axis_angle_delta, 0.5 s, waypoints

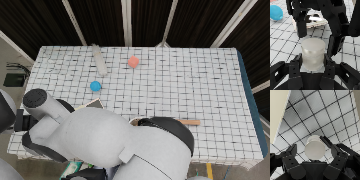R 322 404 83, -5 28 -96, -85 49 19, 74. L 319 430 48, 20 -78 -60, -97 -24 -2, 45. Camera 204 -8 830, 38 2 -92, 6 -100 1

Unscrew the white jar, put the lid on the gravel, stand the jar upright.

right position: 0.2 0.6 0.5; rotation: 0.78 -0.11 -0.62 0.6; gripper: 7.4
left position: 0.0 0.0 0.0; gripper: 0.5
